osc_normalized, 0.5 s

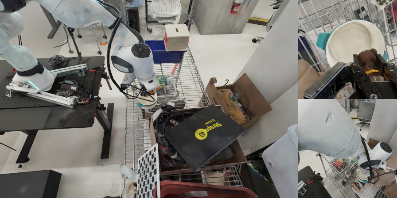R 664 -102 99, 8 21 -97, 29 93 22, 35. Camera 660 -625 754, 1 58 -81, 100 -2 0

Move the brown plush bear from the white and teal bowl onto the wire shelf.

[-0.002, 0.003, 0.001, 0.000, 0.000, 0.000, 1.00]
